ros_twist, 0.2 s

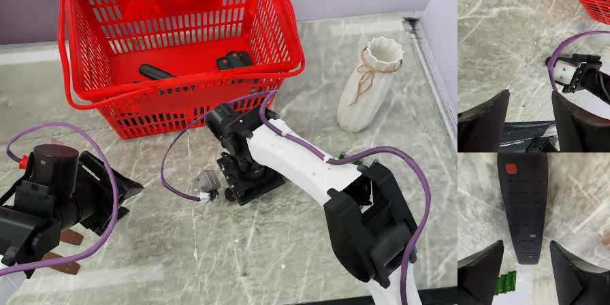R 372 -78 31, 4 -5 -100, 90 44 1, 56. L 275 178 169, 58 -24 -78, 54 -60 59, 54. Camera 14 0 870, 44 0 -90, -1 -100 0

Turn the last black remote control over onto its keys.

right_twist: {linear: {x: 0.001, y: -0.002, z: 0.001}, angular: {x: 0.00, y: 0.00, z: 0.00}}
right_gripper: {position: 0.056}
left_twist: {linear: {x: 0.000, y: 0.000, z: 0.000}, angular: {x: 0.00, y: 0.00, z: 0.00}}
left_gripper: {position: 0.054}
